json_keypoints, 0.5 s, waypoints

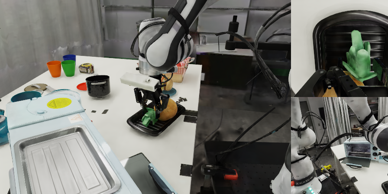R 392 -326 51, 0 1 -100, 85 -53 -1, 55. Camera 374 464 520, 4 -89 -45, -100 -5 0
{"arm": {"points": [392.5, -328.0, 171.2, 360.5, -306.4, 51.6, 424.0, -346.5, 50.9]}}

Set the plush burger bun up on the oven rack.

{"arm": {"points": [386.4, -339.0, 273.6, 340.3, -310.1, 153.9, 431.5, -367.1, 153.3]}}
